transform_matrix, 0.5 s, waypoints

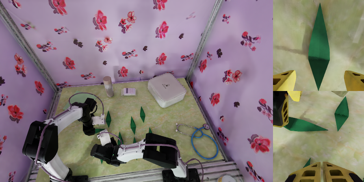R 216 119 61, 74 32 -59, 40 -91 2, 0. L 295 215 58, 1 0 -100, -98 -19 -1, 58. Camera -104 -51 902, 64 -4 -77, -6 -100 0
right matrix: 0.531 0.404 0.745 0.216 0.249 -0.915 0.318 0.119 0.810 0.016 -0.586 0.061; gripper: 0.000
left matrix: 0.188 -0.982 0.009 0.295 -0.982 -0.188 -0.003 0.215 0.004 -0.008 -1.000 0.058; gripper: 0.058

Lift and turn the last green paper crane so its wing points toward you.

right matrix: 0.538 0.406 0.739 0.216 0.253 -0.914 0.318 0.120 0.804 0.016 -0.594 0.062
left matrix: 0.191 -0.982 0.006 0.298 -0.982 -0.191 0.000 0.209 0.001 -0.006 -1.000 0.022
